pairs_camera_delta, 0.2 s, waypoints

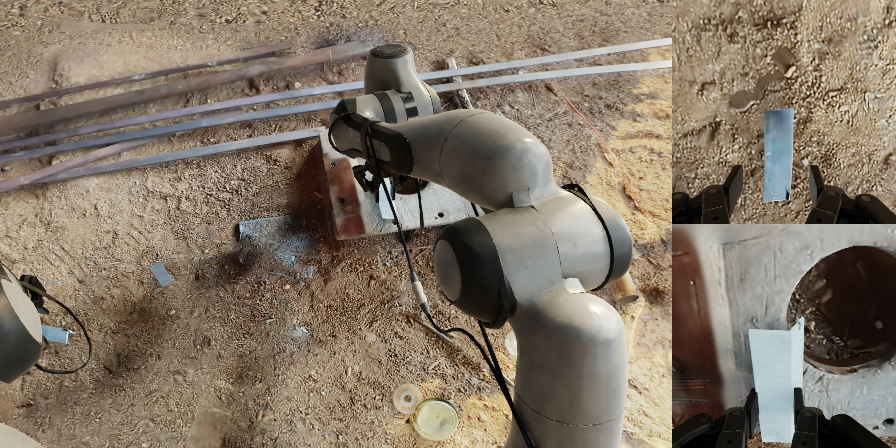R 105 -61 1203, 4 65 76, 99 -15 7, 32. L -589 202 1102, -1 49 87, 14 -86 49, 60. Camera 1128, 0 -49 -87

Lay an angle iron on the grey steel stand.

R: position x=+0 y=+0 z=+3 rotation rx=+0.2 ry=-0.1 rz=+0.1 grip=-32 | L: position x=+0 y=+3 z=+4 rotation rx=+0.0 ry=+0.1 rz=+0.1 grip=+1
